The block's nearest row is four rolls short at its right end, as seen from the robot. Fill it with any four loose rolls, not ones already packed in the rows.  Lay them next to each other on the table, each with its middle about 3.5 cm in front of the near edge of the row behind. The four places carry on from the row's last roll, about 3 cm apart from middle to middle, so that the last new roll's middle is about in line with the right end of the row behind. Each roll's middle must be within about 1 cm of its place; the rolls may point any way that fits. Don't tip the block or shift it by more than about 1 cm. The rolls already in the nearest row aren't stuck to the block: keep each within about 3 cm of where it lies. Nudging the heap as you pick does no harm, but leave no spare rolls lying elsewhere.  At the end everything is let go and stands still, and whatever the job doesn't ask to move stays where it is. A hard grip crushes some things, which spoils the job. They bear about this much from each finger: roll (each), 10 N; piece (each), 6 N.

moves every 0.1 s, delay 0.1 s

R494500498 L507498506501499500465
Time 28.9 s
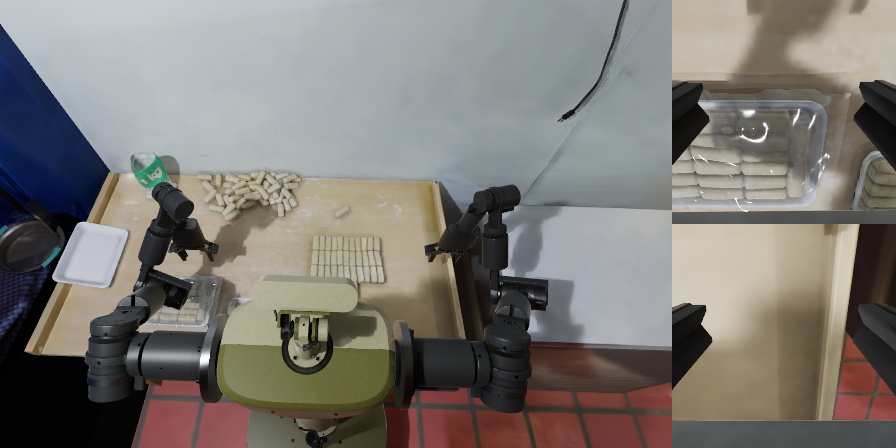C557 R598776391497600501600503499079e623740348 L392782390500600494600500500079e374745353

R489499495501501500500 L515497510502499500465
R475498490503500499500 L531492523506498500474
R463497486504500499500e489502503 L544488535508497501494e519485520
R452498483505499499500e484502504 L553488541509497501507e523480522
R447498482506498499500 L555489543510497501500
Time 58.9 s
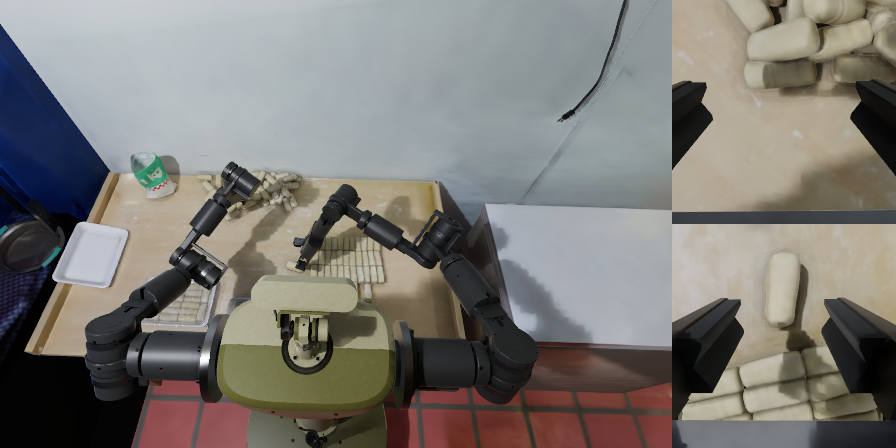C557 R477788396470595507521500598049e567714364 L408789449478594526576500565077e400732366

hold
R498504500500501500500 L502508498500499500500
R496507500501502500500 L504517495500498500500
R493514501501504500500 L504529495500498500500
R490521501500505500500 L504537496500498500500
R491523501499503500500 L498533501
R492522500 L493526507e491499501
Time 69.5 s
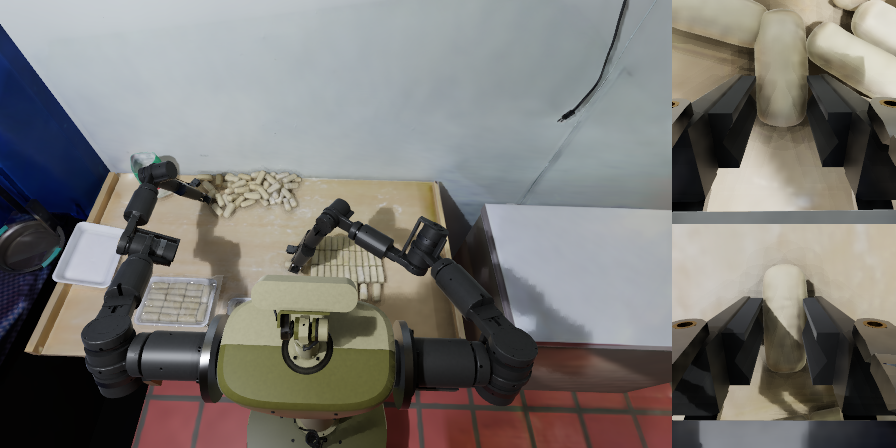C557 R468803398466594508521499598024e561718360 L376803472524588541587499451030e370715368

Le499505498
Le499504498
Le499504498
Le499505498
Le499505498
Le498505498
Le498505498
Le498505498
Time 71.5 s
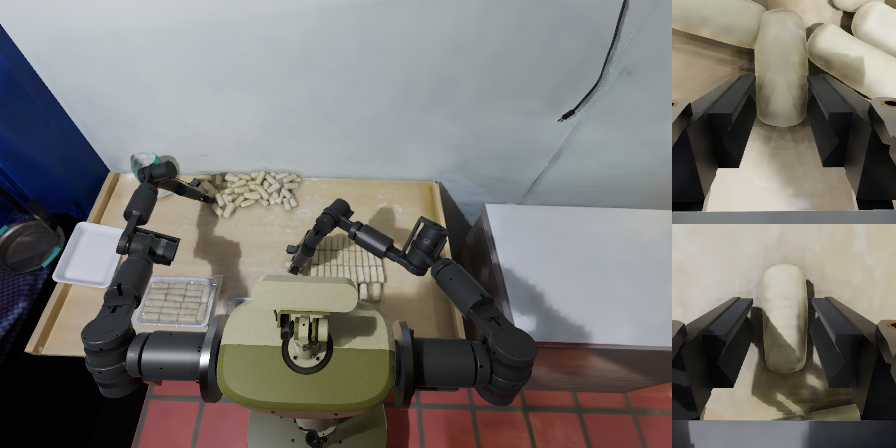C557 R468803398466594508521499598037e561718360 L376803472524588541587499452030e370715368

Le498505498
Le498505498
Le499505498
Le499505498
Le498505498
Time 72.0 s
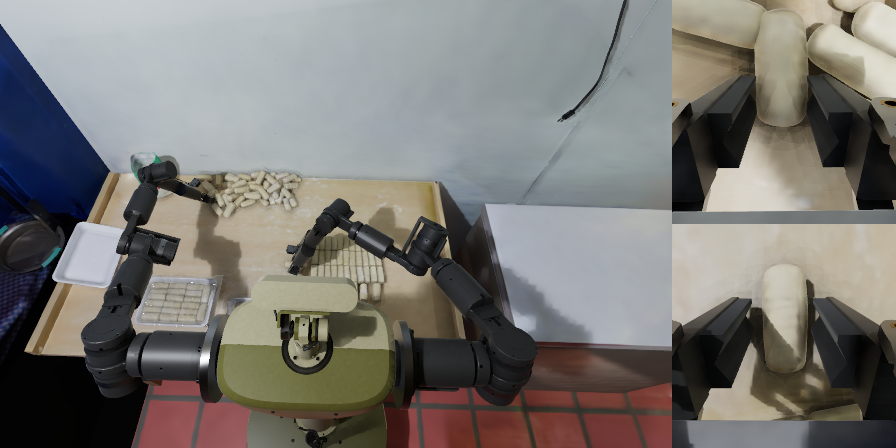C557 R468803398466594508521499598037e561718360 L376803472524588541587499452030e370715368

R500500500500500500486 Le498505498
R500500500500500500486 Le499505498
R500500500500500500490 Le499505498
Le499505498
Le498505498
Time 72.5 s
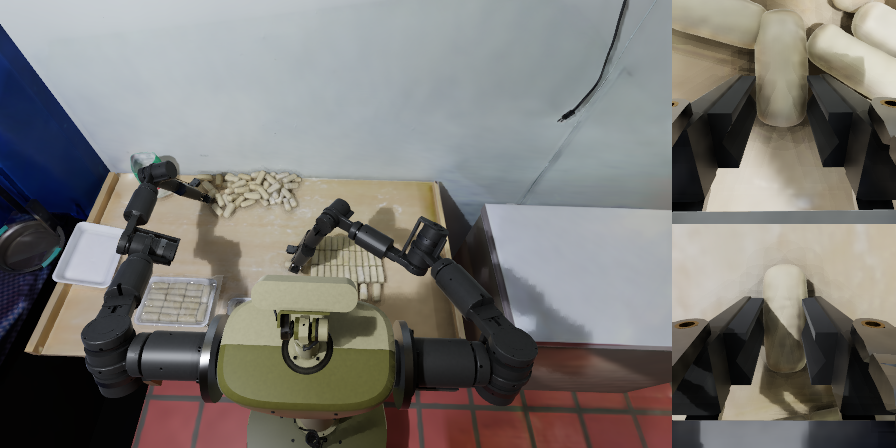C557 R468803398466594508521499598023e561717360 L376803472524588541587499452030e369716368

Le499505498
R500494500 L498493496e491515491
R500488500 L497485493e484521486
R501477500 L495476491
R500467500 L495466492
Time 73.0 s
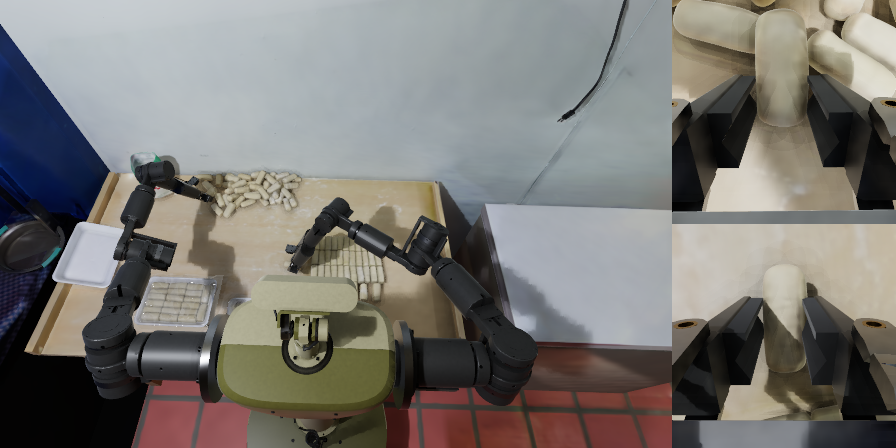C557 R468798397466594508521499598023e561716361 L376797470524588541587499451030e366719365

R500473501 L496469496
R500482501 L498477499
R500491500 L500488500
R500497500 L500496500
hold
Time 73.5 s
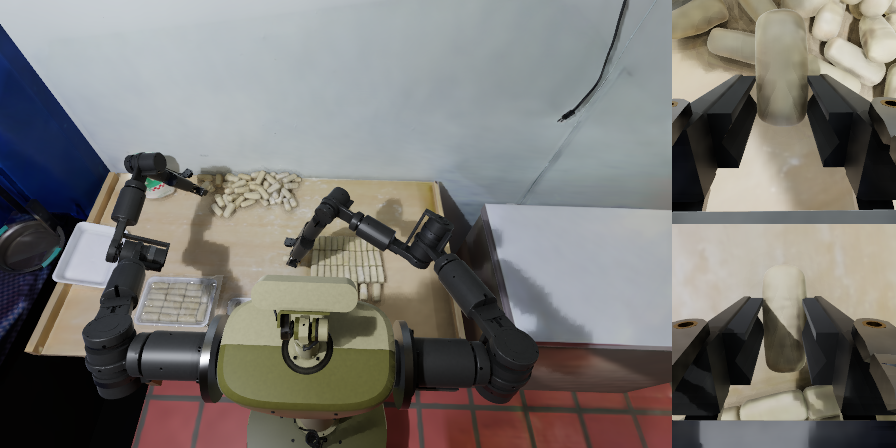C557 R468790397466594508521499598023e563712363 L375786469524588541587499451030e362719364

hold
hold
R508500498499504500500 L508500495500502500500
R516499496500507500500 L515500490500505500500
R535499492500514500500 L530501476500512500500
R550498489500521500500 L544500466500517500500
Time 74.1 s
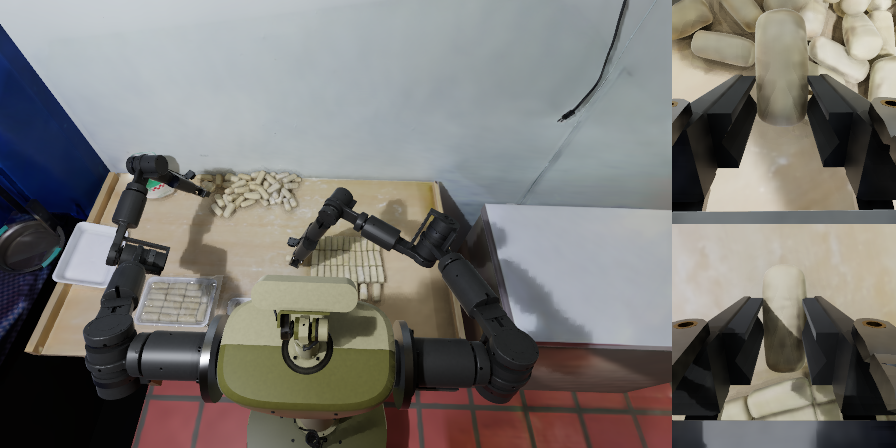C557 R474788395466593512534501594023e572713364 L382785464527588540583500444030e362723361

R563499487501524499500 L552502460499519500500
R566498485501526499500 L555501458500521500500
R567499485500527499500e547513497 L556502456500522500500
R567500485500527499500e543515494 L556503456499521500500
R567501485501527499500 L557502457500521500500
